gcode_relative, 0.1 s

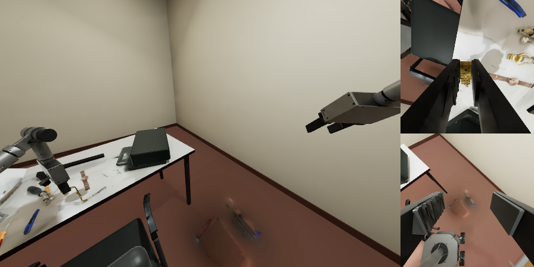R 546 -442 461, 65 3 -76, 0 -100 -4, 72. L 557 648 135, -3 1 -100, 49 87 0, 16. Base. Camera 121 0 648, 90 0 -44, 0 -100 0

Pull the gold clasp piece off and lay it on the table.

T1 G91 G1 X0.0 Y0.0 Z0.0 A0.0 B0.0 C0.0 S71.2
T2 G91 G1 X14.7 Y-7.8 Z17.9 A0.0 B0.0 C0.0 S0.0
